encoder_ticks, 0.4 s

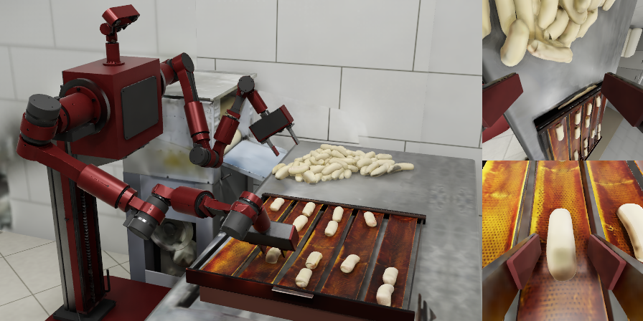R joints 156 -92 -49 -41 0 110 -102, 634 -255 78, 3 63 -78, 100 -4 0, 53. L joints -118 -116 87 -138 31 123 -63, 477 422 148, 59 0 -81, 81 -4 59, 92. Camera 1028 -1617 860, -32 88 -34, 94 34 0
3825,1005,1486,1577,2053,3303,887,53,711,729,3042,480,2398,3451,1331,92

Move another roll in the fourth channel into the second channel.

3846,1002,1485,1559,2050,3332,901,92,711,729,3042,480,2398,3451,1331,92
